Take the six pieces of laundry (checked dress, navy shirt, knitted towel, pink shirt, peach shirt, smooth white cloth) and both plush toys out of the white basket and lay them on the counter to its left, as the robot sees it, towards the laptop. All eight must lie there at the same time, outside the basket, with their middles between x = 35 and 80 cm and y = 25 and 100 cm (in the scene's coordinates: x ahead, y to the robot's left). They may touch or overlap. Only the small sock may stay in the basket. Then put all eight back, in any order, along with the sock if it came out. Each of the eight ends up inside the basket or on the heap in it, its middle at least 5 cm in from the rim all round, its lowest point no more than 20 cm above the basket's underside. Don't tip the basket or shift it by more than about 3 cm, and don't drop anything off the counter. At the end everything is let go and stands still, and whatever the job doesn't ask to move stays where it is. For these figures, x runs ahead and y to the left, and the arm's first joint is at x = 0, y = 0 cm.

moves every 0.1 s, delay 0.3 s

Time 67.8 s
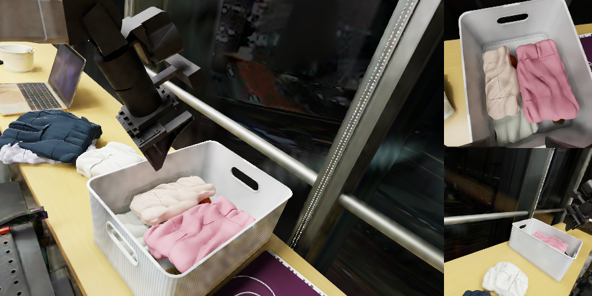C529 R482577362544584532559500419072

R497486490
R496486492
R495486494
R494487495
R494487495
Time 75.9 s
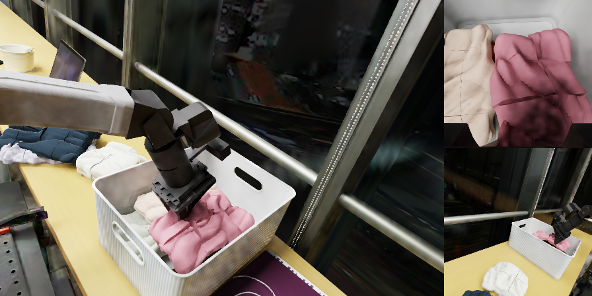C529 R499605360538586533569498428035

R499433511514503486490
R493433511514502487490
R483429519514500487490
R476423526515499485490
R470434531514497487490
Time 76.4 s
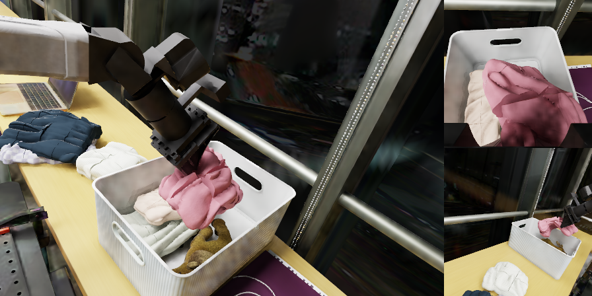C529 R500578363554572544566496425034

R467450532511496490490
R469466530509496493490
R481482519506499496490
R480489518504499498490
R477490520504498498490
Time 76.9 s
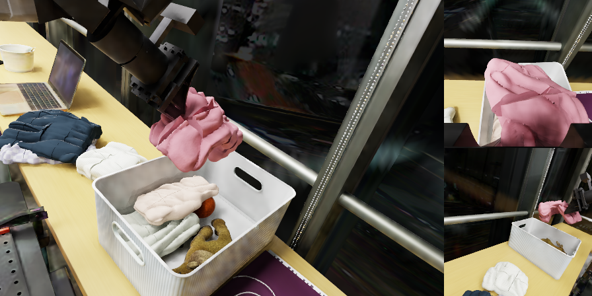C529 R488556375558557558572497430034

R471488524504497497490
R477487518504498497490
R475484520504497496490
R475482520505498496490
R472483522505497496490
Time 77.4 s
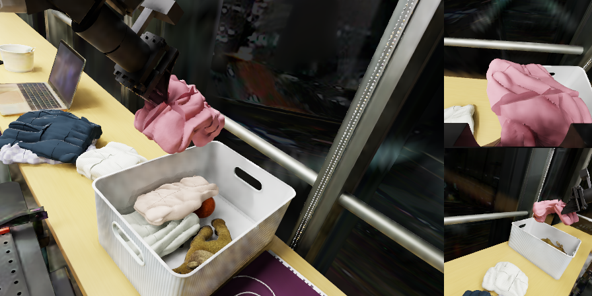C529 R477558385552559562577500436034

R480483515504499496490
R477484518504499496490
R476485520504498496490
R472485524505498496490
R479485518505499496490
